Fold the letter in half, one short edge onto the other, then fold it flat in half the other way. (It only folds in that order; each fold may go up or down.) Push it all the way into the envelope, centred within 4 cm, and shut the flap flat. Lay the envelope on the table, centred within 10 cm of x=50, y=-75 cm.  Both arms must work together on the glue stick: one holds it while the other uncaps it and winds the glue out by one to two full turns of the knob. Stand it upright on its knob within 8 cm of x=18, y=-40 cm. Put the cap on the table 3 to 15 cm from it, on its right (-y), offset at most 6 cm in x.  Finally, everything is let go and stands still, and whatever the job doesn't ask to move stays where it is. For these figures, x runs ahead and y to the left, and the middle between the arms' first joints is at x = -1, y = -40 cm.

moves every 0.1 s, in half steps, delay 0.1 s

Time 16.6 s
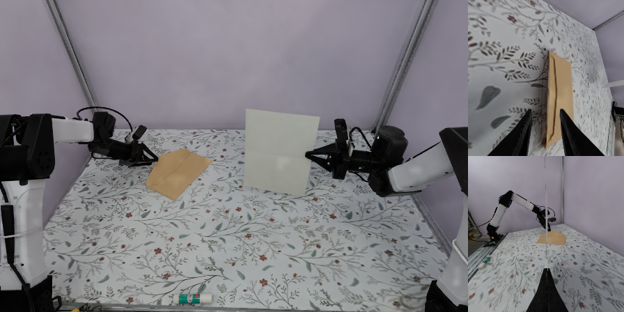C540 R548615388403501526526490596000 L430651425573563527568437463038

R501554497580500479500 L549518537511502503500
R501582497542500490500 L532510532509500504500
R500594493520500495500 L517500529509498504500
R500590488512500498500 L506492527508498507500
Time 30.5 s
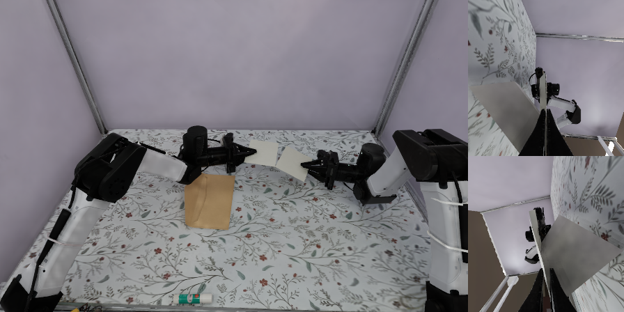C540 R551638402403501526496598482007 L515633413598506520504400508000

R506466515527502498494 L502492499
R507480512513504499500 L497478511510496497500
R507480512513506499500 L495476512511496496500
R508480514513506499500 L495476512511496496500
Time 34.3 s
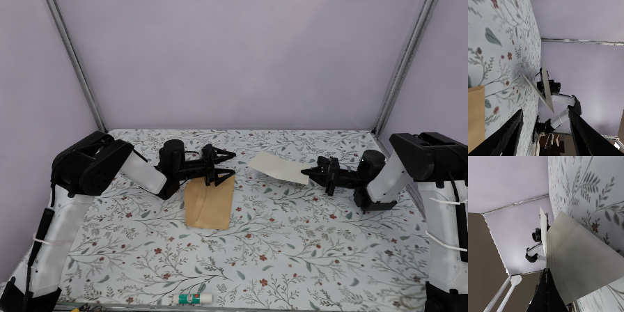C540 R551641398403500525494597477001 L499638407597506525505400506063

R501476509521504500500 L502502464483510503500
R501476509521504500500 L504502467485510502500
R501476509521504500500 L505504469485510502500
R501476509521504500500 L504508470485510502500
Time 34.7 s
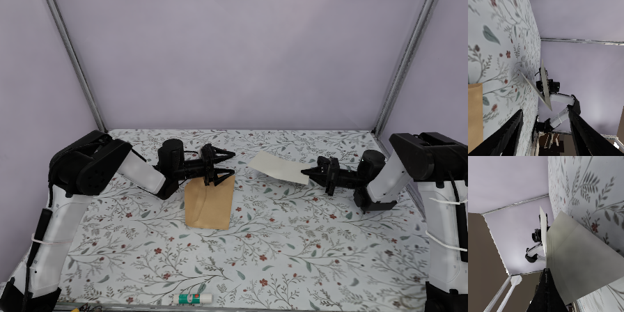C540 R551641398403500525494597477001 L498637406597506525505400506063

R501476509521504500500 L504508470485510502500
R501478509521504500500 L504508470485510502500
R500480507519504501500 L505508472485510502500
R500484507516502500500 L505508472485510502500
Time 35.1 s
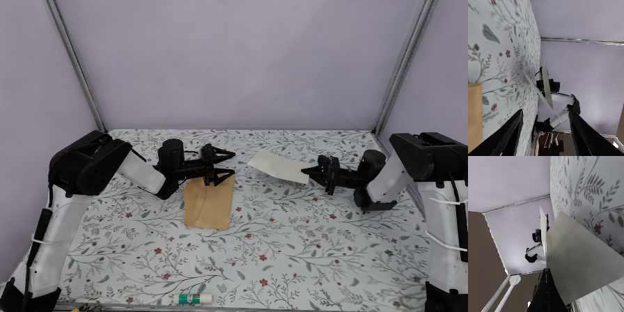C540 R551640399404499526494598481001 L498638405597506524504400507063

R499486505513502499500 L504506475488508502500
R499490505509502499500 L504506479489506502500
R499492505509502499500 L504506479489506502500
R499492505509502499500 L505506481489506502500
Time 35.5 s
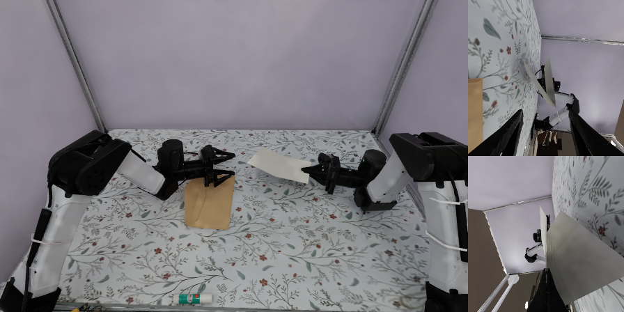C540 R551640399404499527494598482001 L498638405597506523504400509063

R498492504509500499500 L505506481490506503500
R498492504509500499500 L505506481490506503500
R498492504509500499500 L505506481490506503500
R498492504508500498500 L505506481490506503500
R498492504506500499500 L505506481490506503500
R498492504506500499500 L505506481490506503500
R498492504506500499500 L504506484492506502500
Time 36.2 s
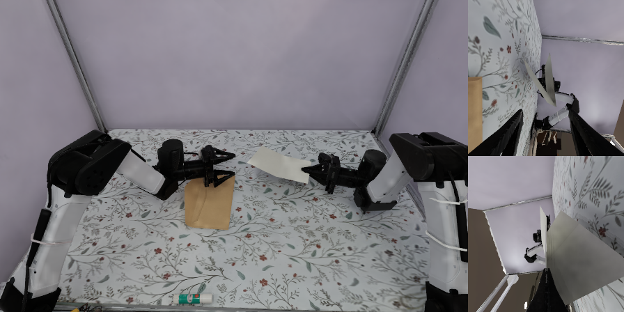C540 R551640399404498527494598483001 L498638404597507522505401510063

R498492504506500499500 L503506489494504501500
R498492504506500499500 L500506496
R498492504506500499500 L499506498
R498492504 L499506498
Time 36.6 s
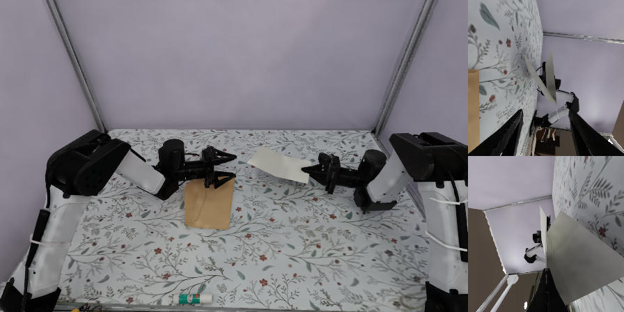C540 R551640399404499527494598484001 L499638402598508521506401512063

R498492504 L528502500494502501500
R500492504 L555498503492502502500
R500492504 L559496506492502502500
R500492504 L565492513
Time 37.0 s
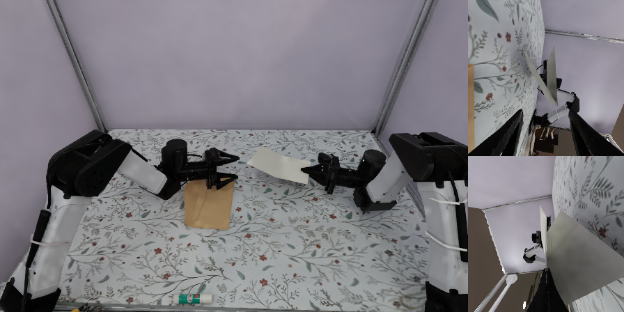C540 R550640399404499527494599485001 L505636400598508516506401513063

R500490504 L554510518492496502500
R500490504 L547522522490494503500
R500490504 L535532524491492505500
R500490504 L529546518490492506500
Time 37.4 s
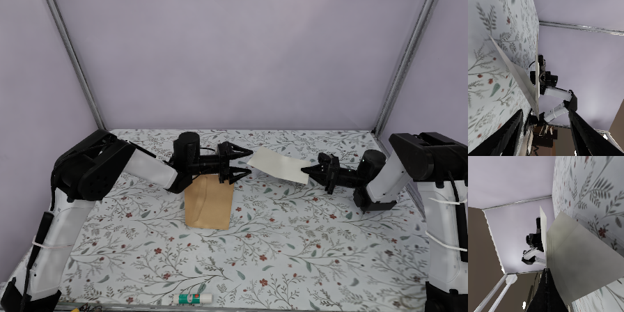C540 R550640399404499527495599485001 L512631400599507514505401513063

R500490504 L524552514491492508500
R500492504 L523548512491492505500
R501492502 L521544513495492503500
R501494502 L521540513497492502500
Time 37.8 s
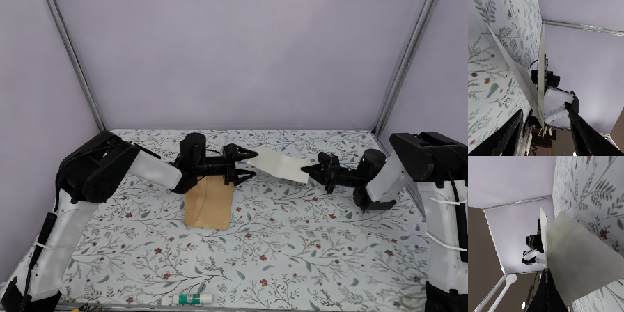C540 R550639399404499527494599485001 L516633398599509514507401516063

R500496500 L516538516498492504500
R500496500 L511534519499492503500
R500494500 L506530522499492503500
R500496500 L504530523498492501500
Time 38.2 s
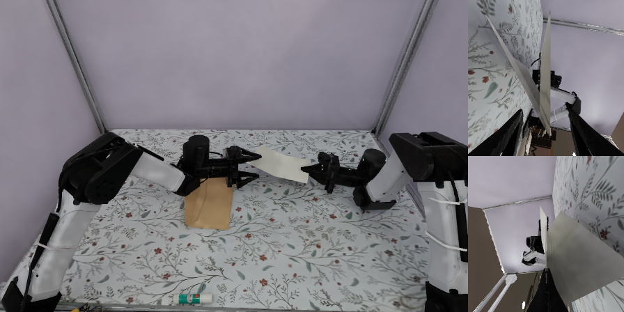C540 R550639399404499527494599486001 L517634398599509514507402516063

R500496500 L504530523498494501500
R500494500 L501528518498494501495
R500494500 L499524514499494503495
R500494500 L499526514499494503495
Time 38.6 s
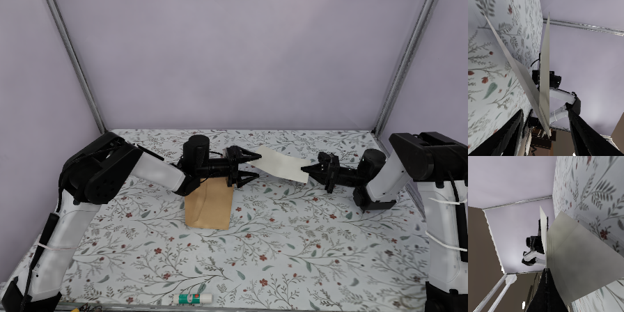C540 R550639399404499527494599486001 L517633398599509515507402516059

R500494500 L499526514499494503495
R500494500 L499526514499494503495
R500494500 L499526514499494503495
R500496500 L499526514499494503495
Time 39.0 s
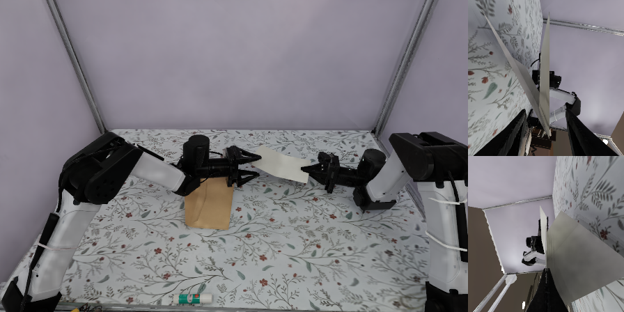C540 R550639399404499527494599486001 L517633398598509515507402516053

L500526512499494503495
L500524512498494501495
L501520509498496501495
L501512506500498500495
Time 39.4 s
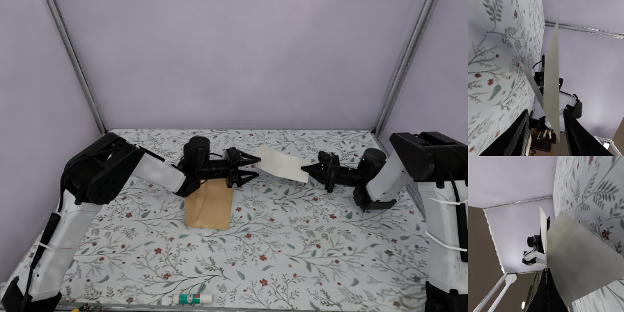C540 R550639400404498527494599486001 L517636399598511517508402517046

L500506504502498499495
L500504504502500499495
L500506504500500500495
L502506503500500500495
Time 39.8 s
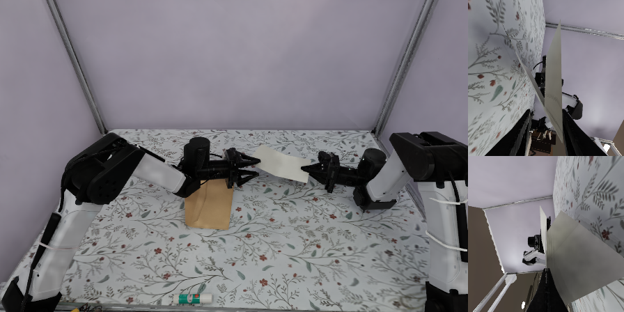C540 R550639400404498527494599486001 L517636399598511517508402518039

L502506503500500500495
L502506503500500500495
L502506503502500499495
L502506503502500499495
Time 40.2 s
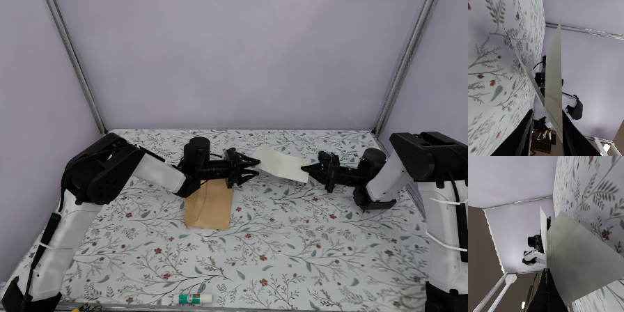C540 R550639400404498527494599486001 L517636399598511517508402518032

L502504503502500499495
L502502503502500499495
L502500503502500499495
L502498503502500499495
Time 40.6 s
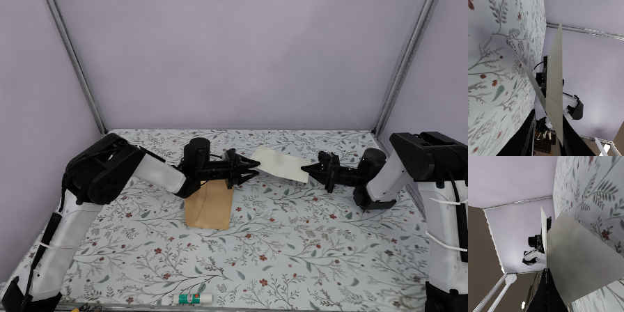C540 R550639400404498527494599486001 L517637399598511517508402518026

L502500503502500499495
L502500503502500499495
L502500503502500499495
L502500503502500499495
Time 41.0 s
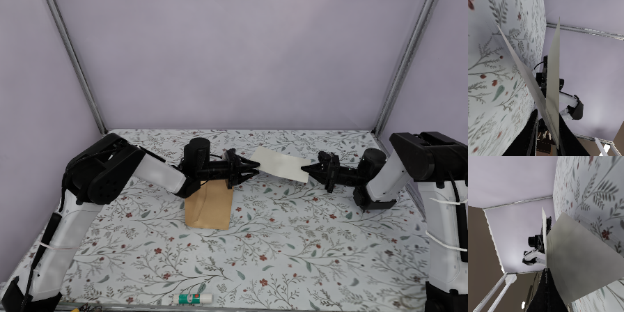C540 R550639400404498527494599486001 L517637399598511517508402518019

L502498503502500499495
L502500503502500499495
L502498503502500499495
L502498503502500499495
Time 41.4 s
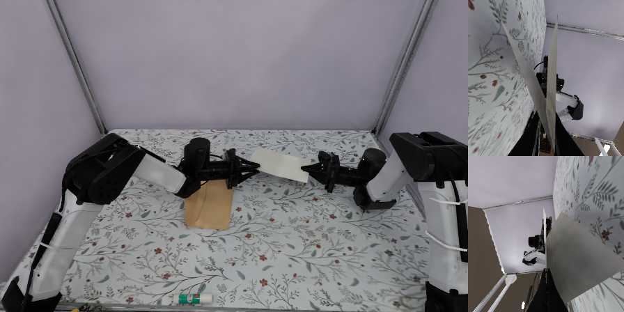C540 R550639400404498527494599486001 L517637399598511517508402518012

L502498503502500499495
L502496503502500499495
L501498502502500499495
L501496502
